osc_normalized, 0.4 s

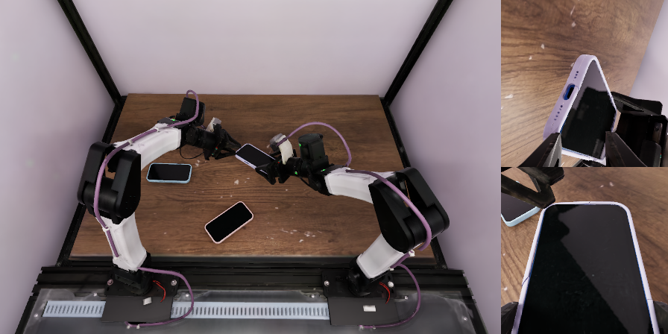R 345 -47 108, 44 76 -48, 78 -59 -22, 75. L 383 52 132, 13 -80 -58, 26 -53 80, 26. Camera -148 4 845, 54 0 -84, 1 -100 1

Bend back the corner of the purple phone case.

[-0.003, 0.000, -0.003, 0.000, 0.000, 0.000, -0.31, -0.005, -0.012, -0.059, -0.007, -0.003, -0.022, 0.42]
